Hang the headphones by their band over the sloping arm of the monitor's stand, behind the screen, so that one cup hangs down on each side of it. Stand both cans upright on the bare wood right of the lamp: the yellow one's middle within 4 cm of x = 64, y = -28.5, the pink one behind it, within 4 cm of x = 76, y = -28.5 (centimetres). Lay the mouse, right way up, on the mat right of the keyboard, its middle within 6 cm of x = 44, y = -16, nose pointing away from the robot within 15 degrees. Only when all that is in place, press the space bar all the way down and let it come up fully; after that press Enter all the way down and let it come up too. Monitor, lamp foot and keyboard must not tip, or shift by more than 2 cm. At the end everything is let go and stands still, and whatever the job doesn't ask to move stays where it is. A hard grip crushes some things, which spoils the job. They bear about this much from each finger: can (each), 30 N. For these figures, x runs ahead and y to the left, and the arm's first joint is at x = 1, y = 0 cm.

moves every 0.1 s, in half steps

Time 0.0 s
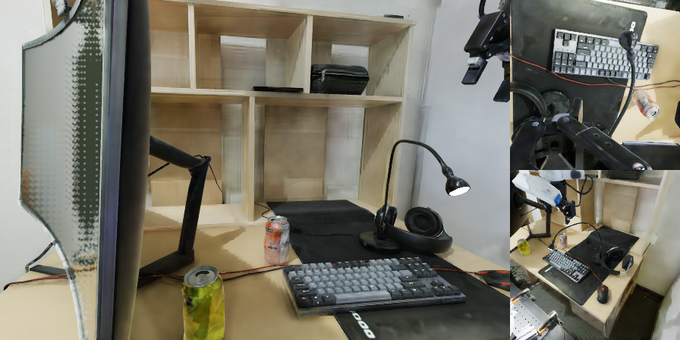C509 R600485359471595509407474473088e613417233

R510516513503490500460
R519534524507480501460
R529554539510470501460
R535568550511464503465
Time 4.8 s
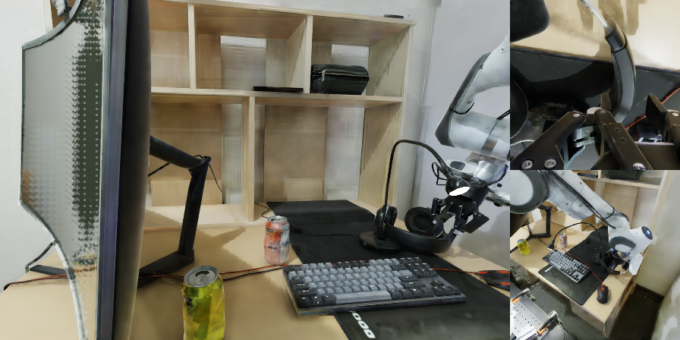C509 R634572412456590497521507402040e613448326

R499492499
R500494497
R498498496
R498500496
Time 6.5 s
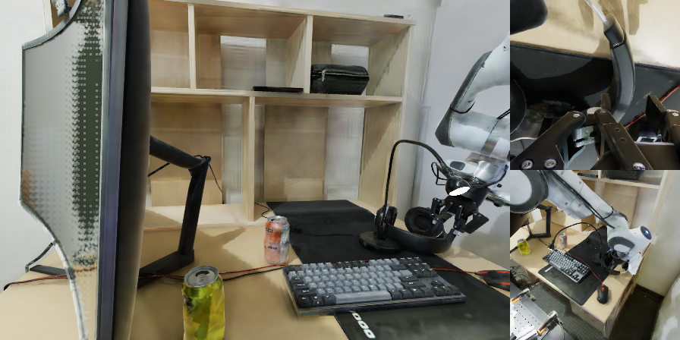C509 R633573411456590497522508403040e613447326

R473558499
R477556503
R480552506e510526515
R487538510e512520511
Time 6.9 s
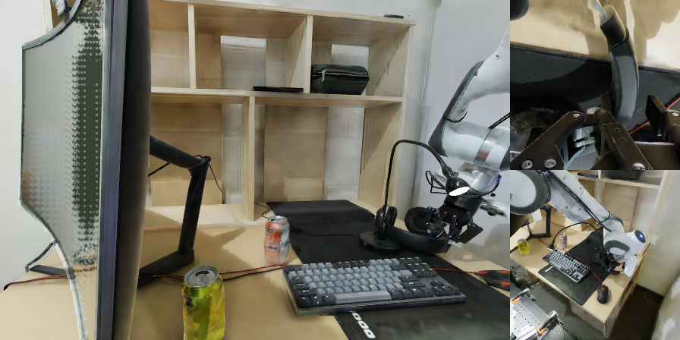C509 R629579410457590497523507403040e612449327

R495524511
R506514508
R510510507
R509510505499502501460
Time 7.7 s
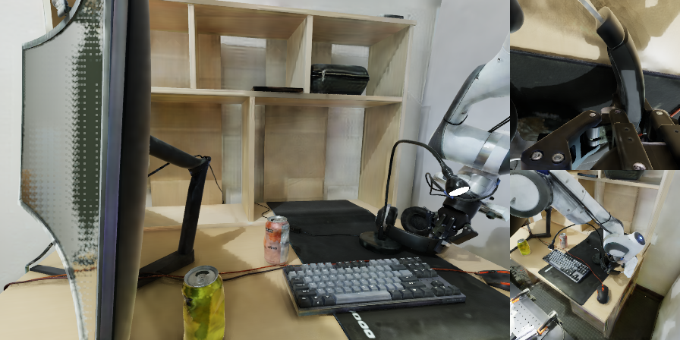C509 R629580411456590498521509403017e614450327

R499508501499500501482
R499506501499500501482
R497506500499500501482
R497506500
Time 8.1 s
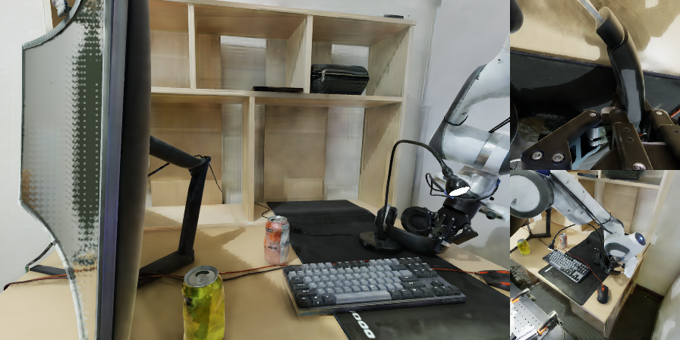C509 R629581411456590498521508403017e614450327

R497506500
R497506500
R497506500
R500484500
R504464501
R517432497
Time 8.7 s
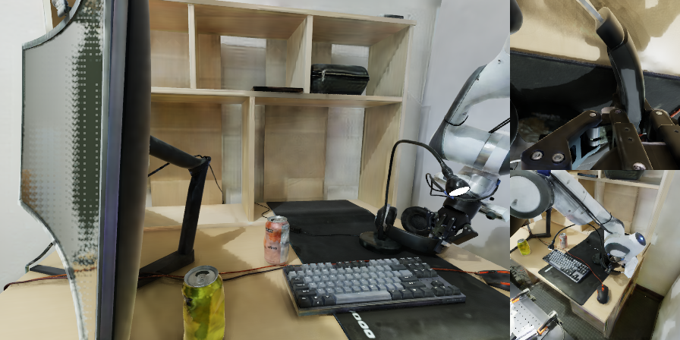C509 R629581411455590498521508403017e614450327

R531400494
R546368489
R555346483
R558336478e524424434
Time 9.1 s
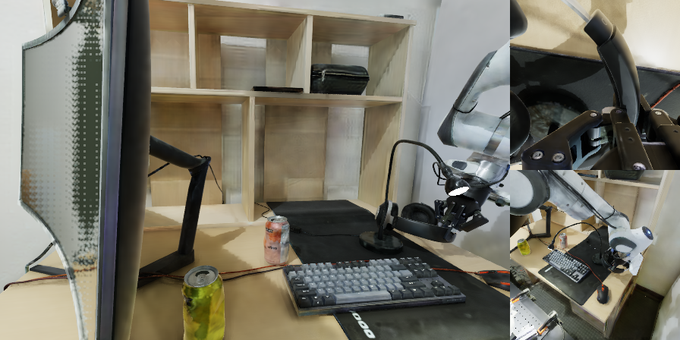C509 R636569411456590496522507403016e616446324

R559336476e525426433
R553346476
R545358479
R532378484
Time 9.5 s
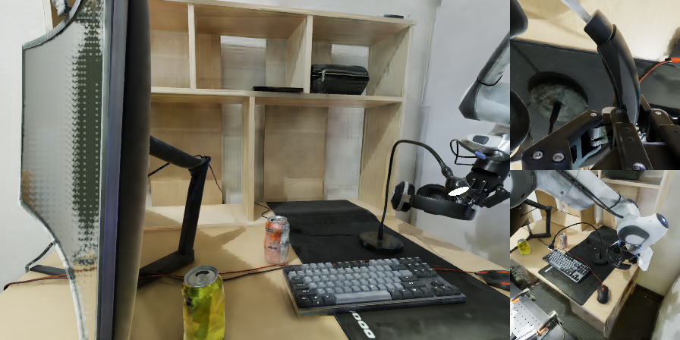C509 R645554409456590497522507403016e619441319

R525392485
R518412487
R515424487
R508440489
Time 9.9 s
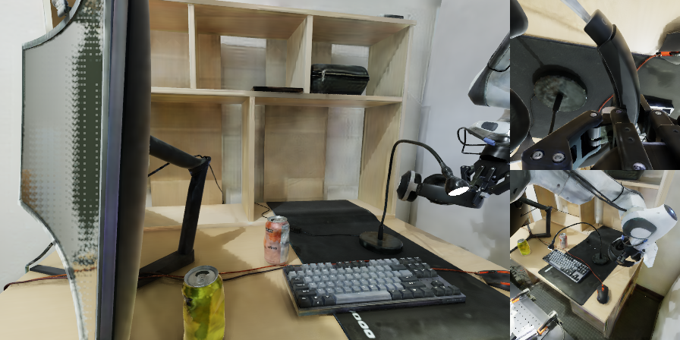C509 R648545408455589497522508403016e620438316

R504448490
R501454490
R498456490
R500456492
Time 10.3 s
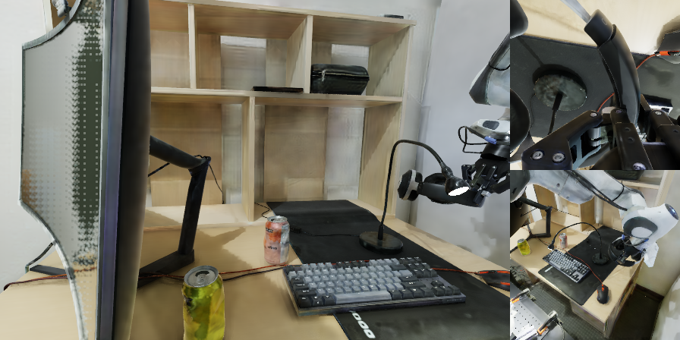C509 R649544408455589497522507403016e620438316

R500456492
R500460492
R500468492
R497484492
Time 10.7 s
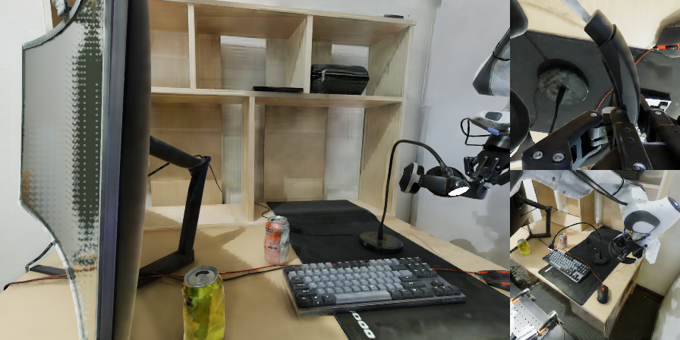C509 R649538408456590498521508403016e620436314

R497500492
R496510493
R497514497
R499510501
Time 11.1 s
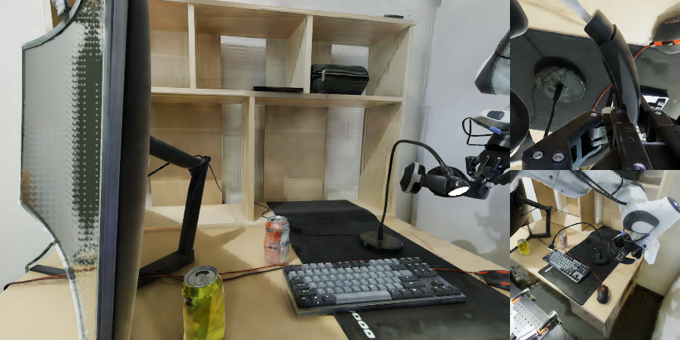C509 R648538406455589497521507402016e620435313

R502504507
R502502510
R502502510
R503502508
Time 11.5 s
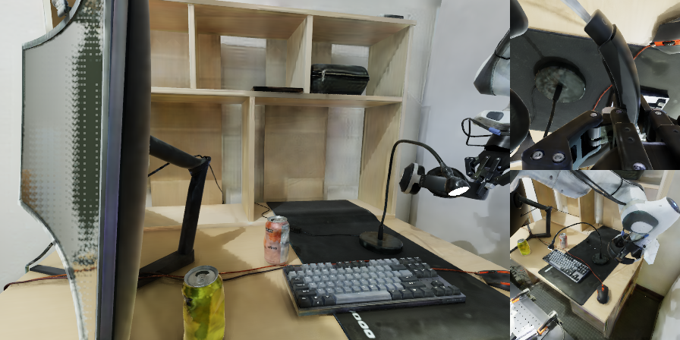C509 R648539406455589497521508403016e620435313

R504502507
R504500504
R503500503
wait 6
R487480502497500500490
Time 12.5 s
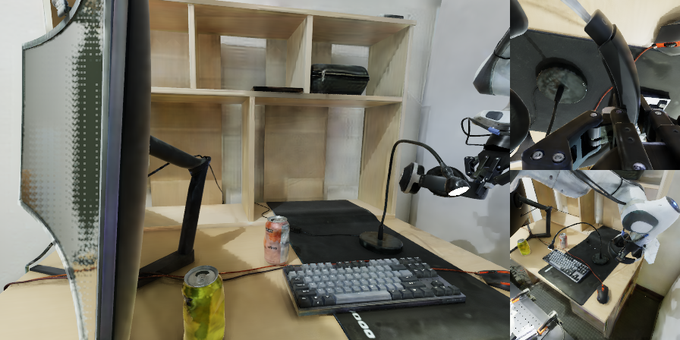C509 R648539407456590498521508403016e619435313

R470458502494500503490
R455434501492502503490
R442416497487502505490
R436406494487504505490
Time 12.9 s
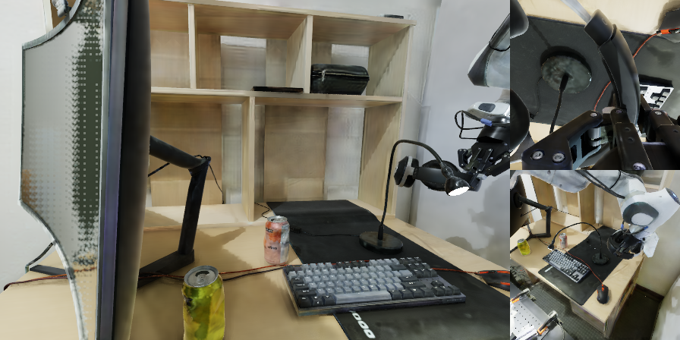C509 R643532408455589496521507403016e618434312

R436402491486504503490
R439404489485504505490
R440408487485504505490
R439412489485504505490
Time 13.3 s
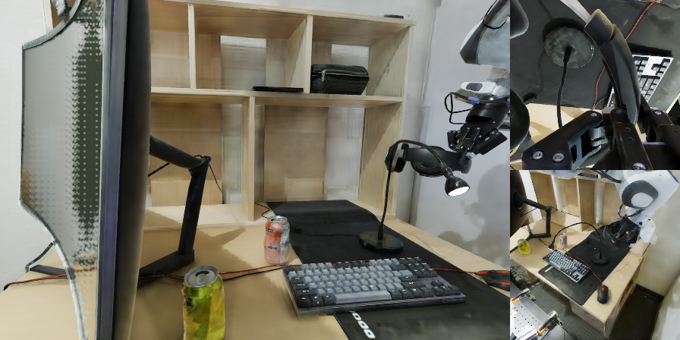C509 R635518409453588492520502402016e616431310

R438414490485506505490
R433416489483506503490
R432416490482506505490
R430418489482504505490
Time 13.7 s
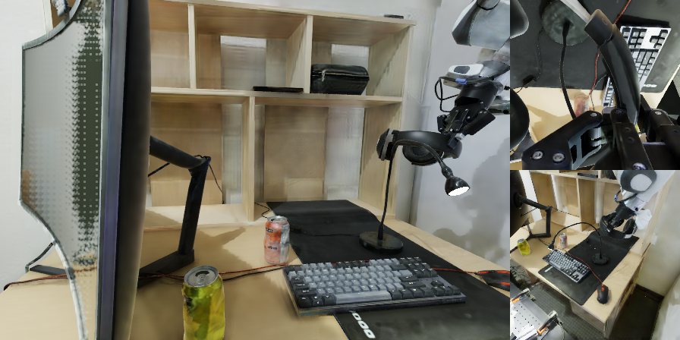C509 R626507409451586487519496402016e614430309

R428420489480506506490
R426424490479506505490
R422426492477508506490
R418428493476508508490
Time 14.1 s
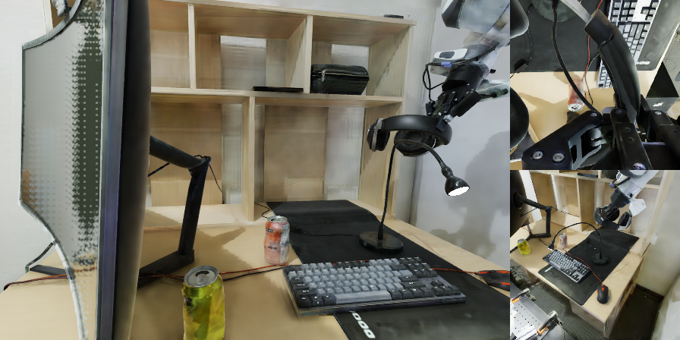C509 R616496407449584480517488402016e613430310

R415432496475508509490
R411436500473508510490
R410442502473510510490
R408448503472510512490
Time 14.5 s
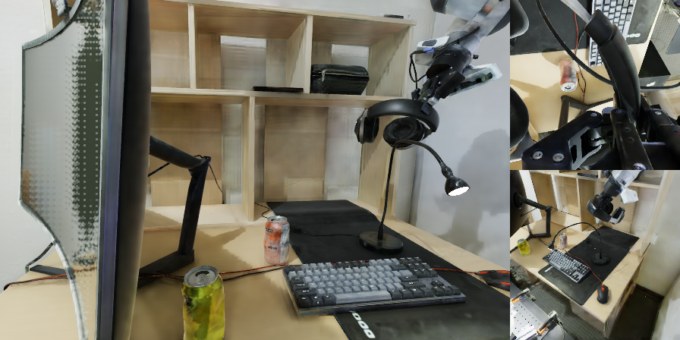C509 R604486406446580473515477404016e611432312

R408450503471510511490
R407452502469510512490
R405454501468508511490
R404458499468508511490
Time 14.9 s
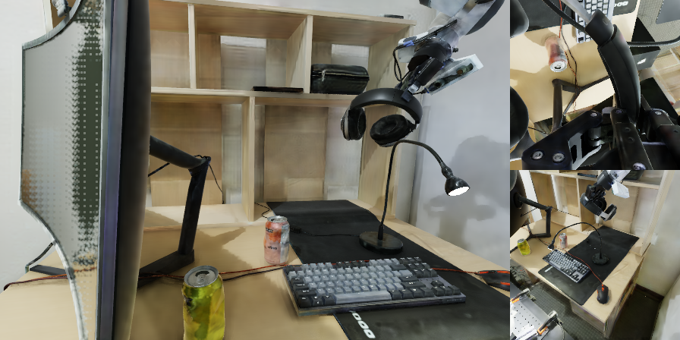C509 R590479405441573465513465407016e610436316

R404462499466508509490
R404464499465510511490
R404464496465510511490
R405464495465510511490
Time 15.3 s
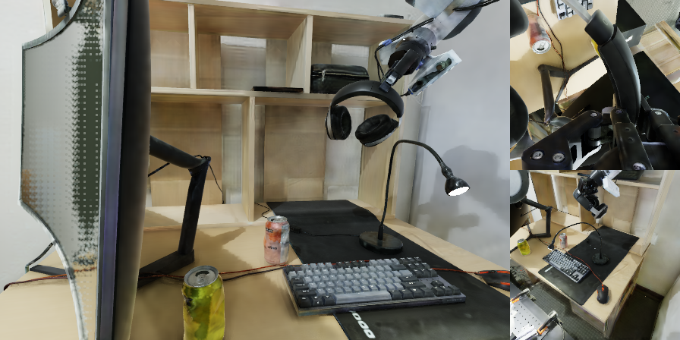C509 R576475404437564457511452413016e609440321

R404464494465508511490
R404464494465508511490
R404464494465508511490
R405464492466508512490
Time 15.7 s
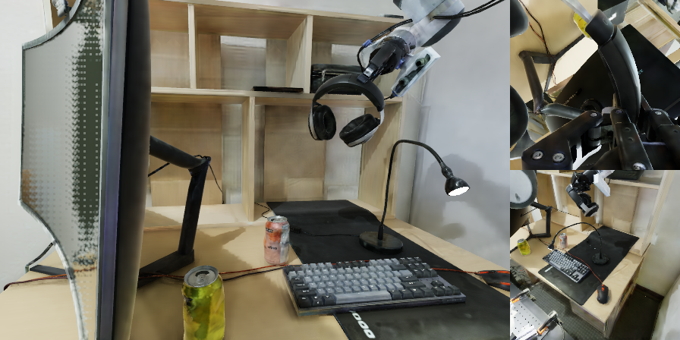C509 R564471403433556451510441419016e607444324

R405464492466508512490
R405464489468508511490
R405462492468508511490
R402464495469508512490
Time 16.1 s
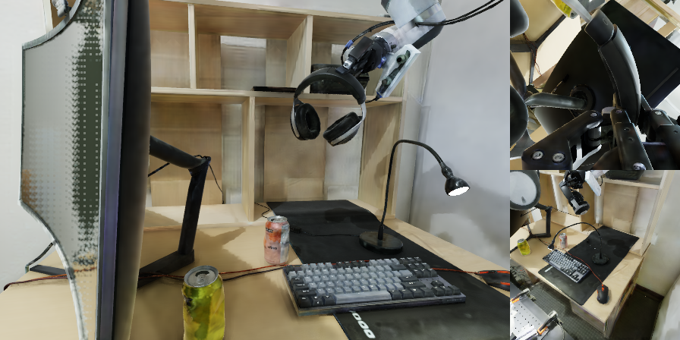C509 R550467402429546446510431428016e604446325

R400464498469510512490
R398466499469512512490
R400468498469512512490
R400468498469512512490
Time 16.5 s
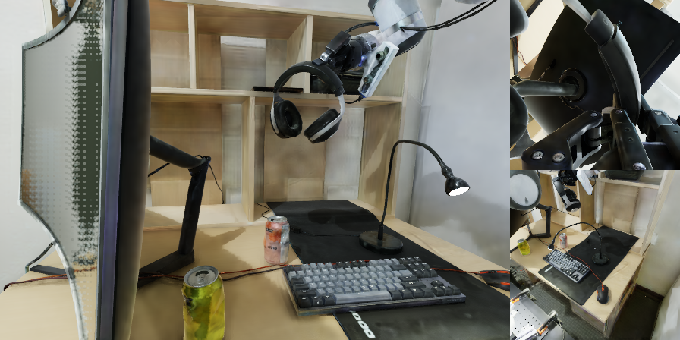C509 R534462401425535444511423437016e600447326

R399466495469512512490
R399466495471512513490
R399466495471512513490
R401466494471512513490
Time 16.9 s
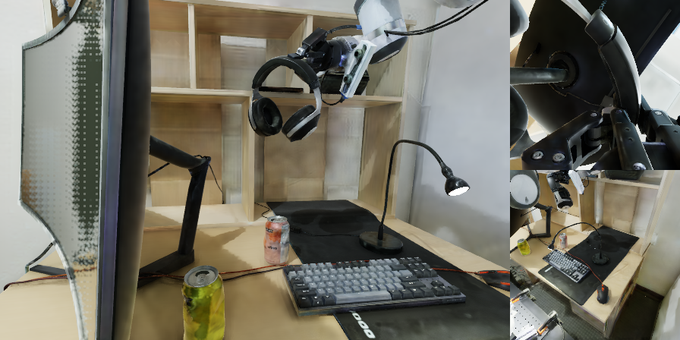C509 R521459401422527444513418443016e596447326

R401464494471510513490
R402464492471510513490
R402464492471510513490
R402464492472512512490
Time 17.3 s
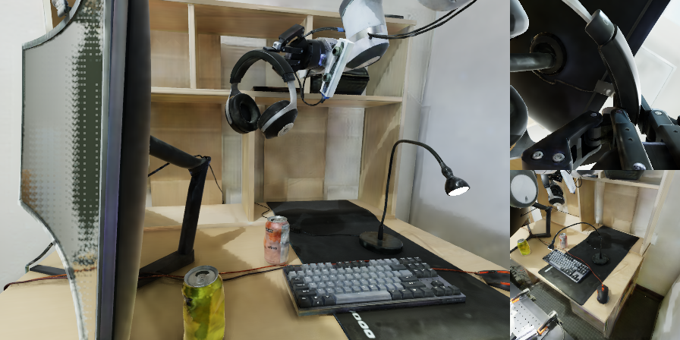C509 R505455400418516444516414452016e592447325

R402464495471512511490
R404464494471512511490
R404464494469510512490
R404464494469510512490
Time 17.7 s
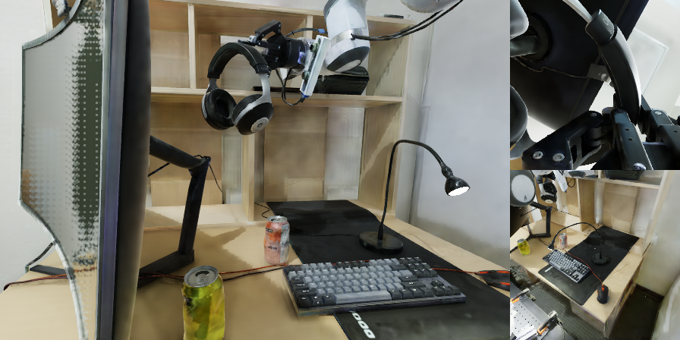C509 R490451400416507447518410460016e587447324

R404466494469510512490
R404466496471510511490
R405468498471510511490
R405468498471510513490
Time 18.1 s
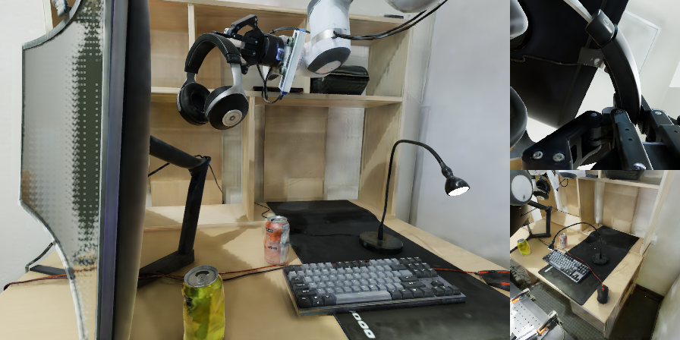C509 R477448399413500450520408466016e583447323

R405470501471510513490
R412480493472508512490
R422490489475506509490
R437496487476504508490
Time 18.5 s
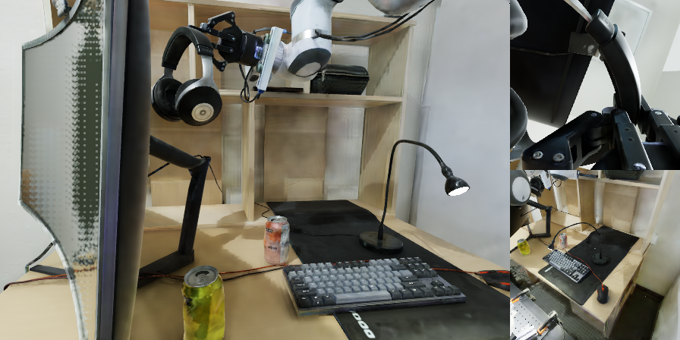C509 R462445397412491454524407473016e578448322

R454502487480504506490
R469504487483502506490
R479506488486502503490
R484504488487502505490
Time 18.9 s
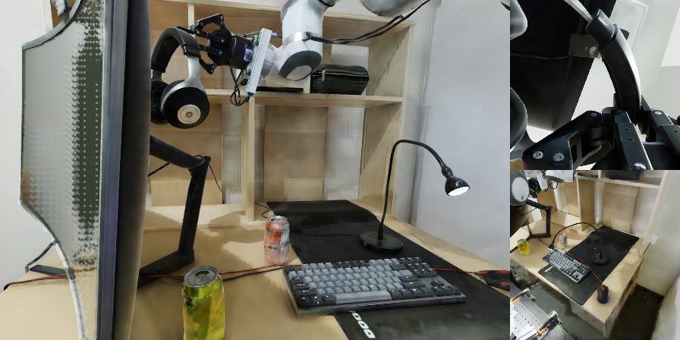C509 R457447395412489454524406477016e576448322

R484504488490504504490
R490500490490504504490
R490500487493504504490
R491498486493504504490
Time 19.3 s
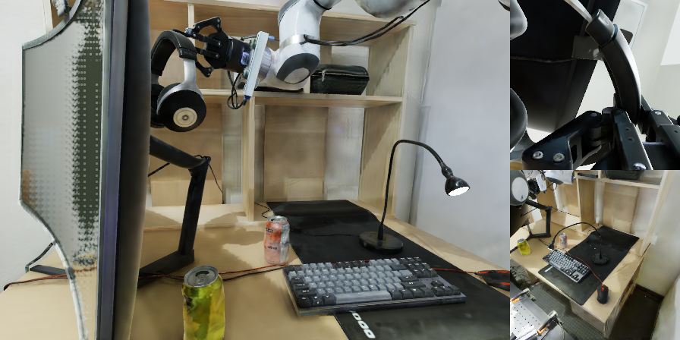C509 R456449394412488454524405478016e576448322

R490498485493504504490
R493496485493504504490
R494494486493504504490
R497492489494504503490
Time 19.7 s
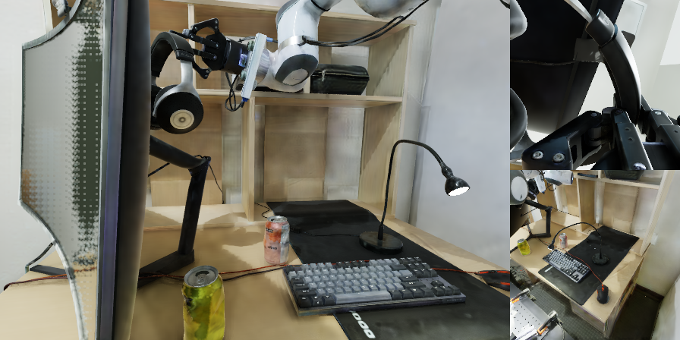C509 R455450393412487454525406478016e576447321

R498490493494504503490
R500490494494504503490
R500490494493502502490
R500492494493502502490
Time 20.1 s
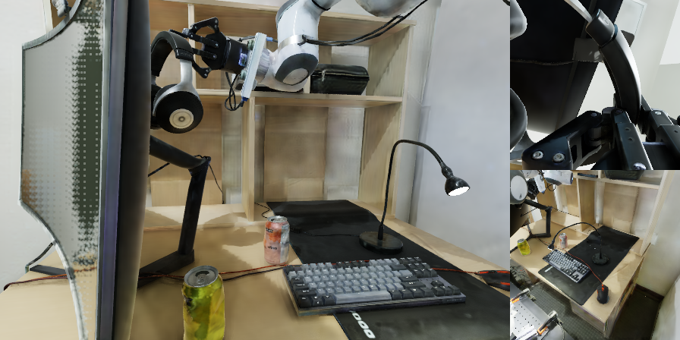C509 R454449392412487455525406479016e576447321

R500494494493502502490
R500496494
R500498497
hold
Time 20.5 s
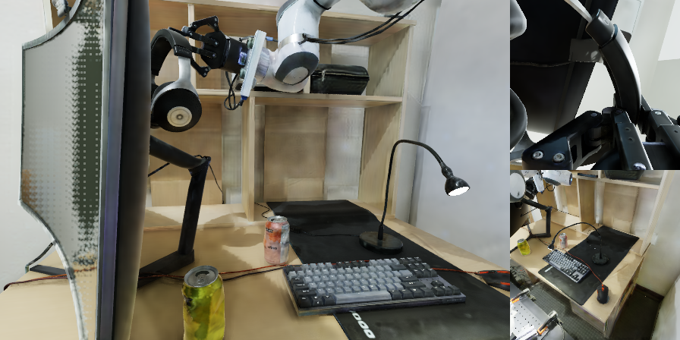C509 R454449392411485456525405481016e576445320

hold
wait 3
R503520506
R506540511
R507554513
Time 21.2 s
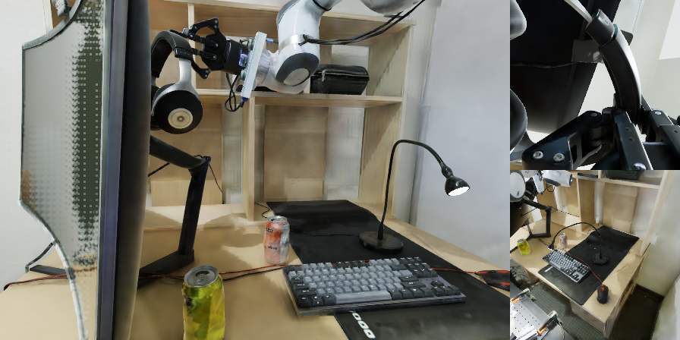C509 R455451392411485457525405481016e576445320

R509562511
R514558503
R521550492
R525546485
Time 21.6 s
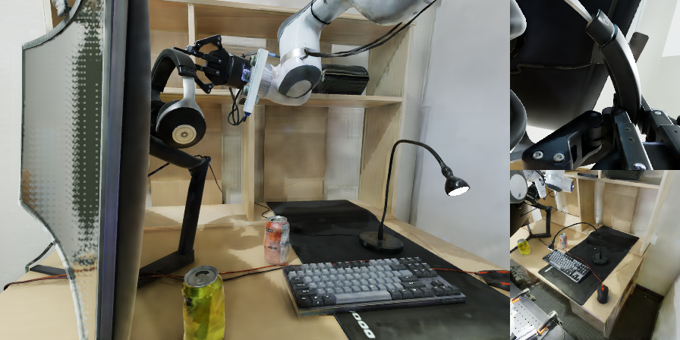C509 R456459393410485458524405482016e577446321

R528542480
R522546480
R517552483
R507560487
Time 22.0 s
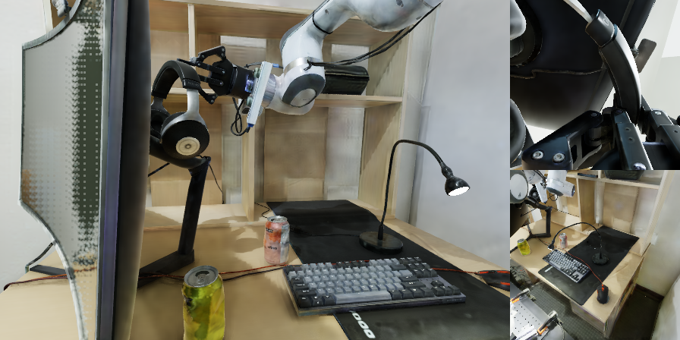C509 R458465392410485458525405481016e578446321

R503568491
R493576499
R485584507
R478594512
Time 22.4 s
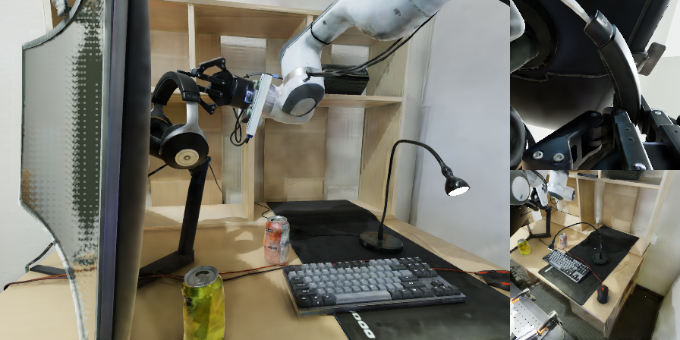C509 R458471392410484459526405481016e578448322

R469600515
R472604509504494498490
R477608503504494498490
R484606499504494498490
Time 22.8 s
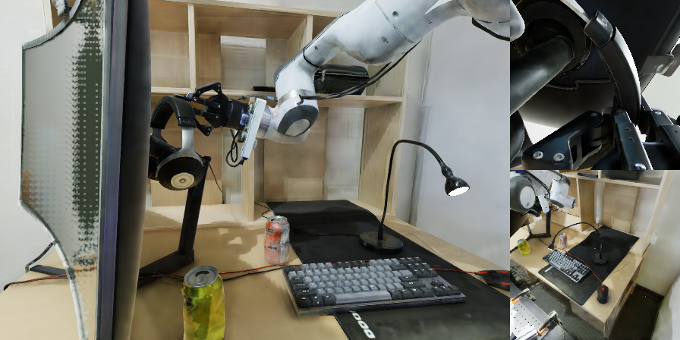C509 R455485394410483459526405483016e575454326

R489596497506494497490
R491572497507494498490
R493558496508492497490
R493548496508492497490
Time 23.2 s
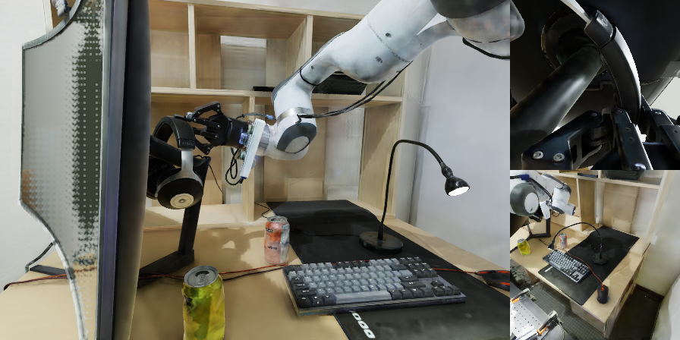C509 R455494394410482460526405483016e575459328

R494540494508492497490
R491540495508492497490
R491538495508492497490
R490538493507492498490
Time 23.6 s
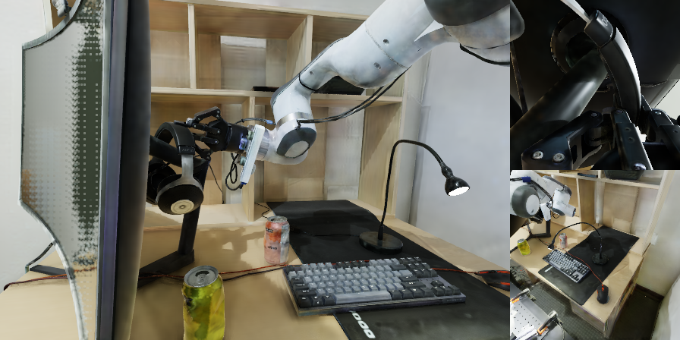C509 R455498393410483460526405483015e574461329

R490536493507492498490
R491536492507492498490
R493536493508492497490
R493536493508492497490
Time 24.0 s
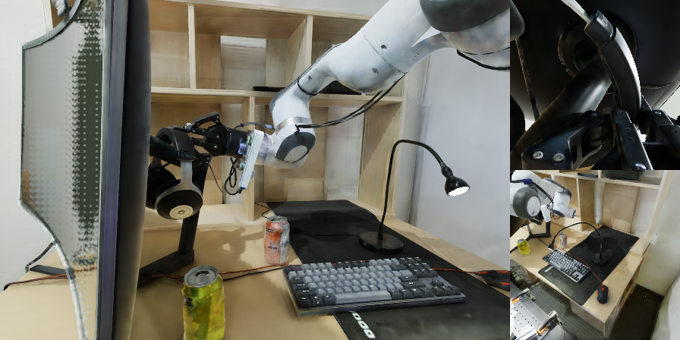C509 R454501393410482460526405483015e574462329

R493530493508492497490
R493526496507492498490
R493522496507492498490
R494520494507492498490
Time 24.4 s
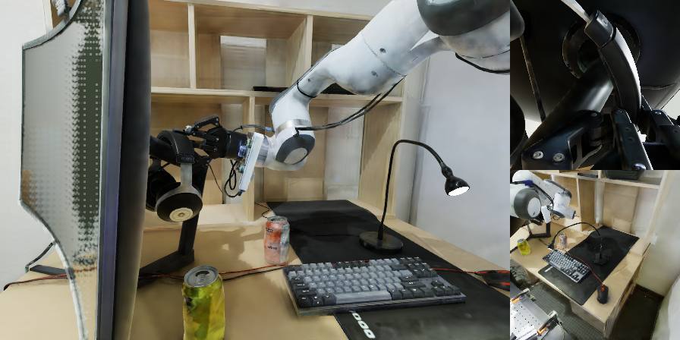C509 R454502393410482460526405483015e574463329

R494518494507492498490
R493518493508492497490
R494514494507492498490
R497506497506494500490
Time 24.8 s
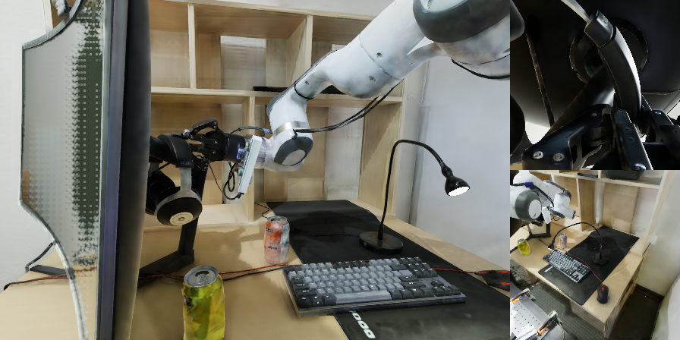C509 R453504393411485458525405481015e573465330

hold
R504496501
R506494500
R504496498
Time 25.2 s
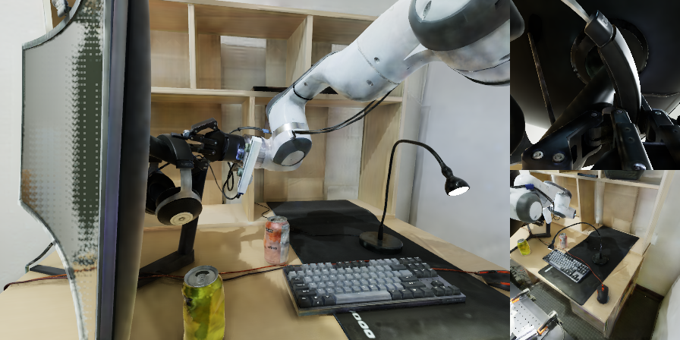C509 R453505393411485456526406480015e572467330

R503496497
hold
hold
R501500499499500499524
